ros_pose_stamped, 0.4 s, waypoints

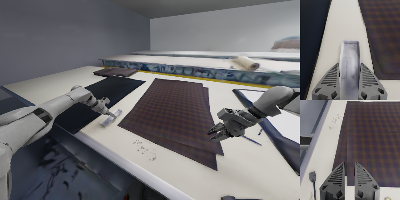R 356 -336 141, 12 36 -93, 95 -31 0, 39. L 640 423 33, 34 -17 -92, -43 -90 1, 84. Base. Camera 53 26 633, 82 2 -57, 1 -100 -2
right_pose: {position: {x: 0.3561, y: -0.3363, z: 0.1406}, orientation: {x: -0.793, y: -0.578, z: -0.156, w: 0.114}}
right_gripper: {position: 0.0389}
left_pose: {position: {x: 0.6397, y: 0.4229, z: 0.0327}, orientation: {x: 0.957, y: -0.214, z: 0.190, w: 0.046}}
left_gripper: {position: 0.0837}
base: {forward: 0.0000, left: 0.0000, turn_left: 0.000}

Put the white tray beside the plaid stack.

right_pose: {position: {x: 0.3560, y: -0.3366, z: 0.1403}, orientation: {x: -0.793, y: -0.578, z: -0.156, w: 0.114}}
right_gripper: {position: 0.0385}
left_pose: {position: {x: 0.6442, y: 0.4256, z: 0.0259}, orientation: {x: 0.957, y: -0.208, z: 0.197, w: 0.043}}
left_gripper: {position: 0.0697}
